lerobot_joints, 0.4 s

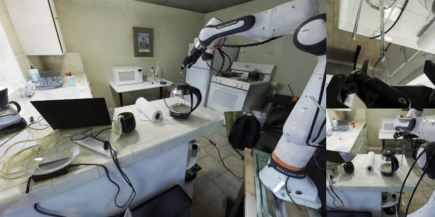R joints -24 -1 -1 -104 12 135 -22, 634 -266 638, 55 -8 -83, 16 99 1, 88. Camera 269 674 771, 46 -79 -42, -86 -51 1
{"j1.pos": -24.2, "j2.pos": -1.0, "j3.pos": -0.8, "j4.pos": -104.2, "j5.pos": 12.5, "j6.pos": 135.1, "j7.pos": -22.1, "grip.pos": 100}

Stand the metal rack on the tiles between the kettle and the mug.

{"j1.pos": -24.4, "j2.pos": -0.7, "j3.pos": -0.8, "j4.pos": -105.4, "j5.pos": 8.0, "j6.pos": 138.5, "j7.pos": -15.3, "grip.pos": 100}
